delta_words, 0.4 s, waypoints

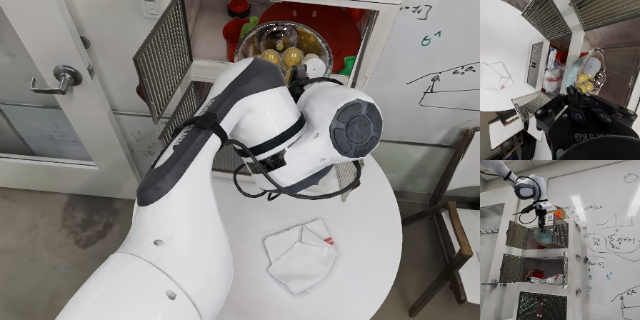R 102 634 509, -10 72 69, -9 -70 71, 9. Camera 1315, 0 87 50, 100 0 0

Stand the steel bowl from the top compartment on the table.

R left 30 down 19 near 49 tipaway 1 ccw 16 close 9
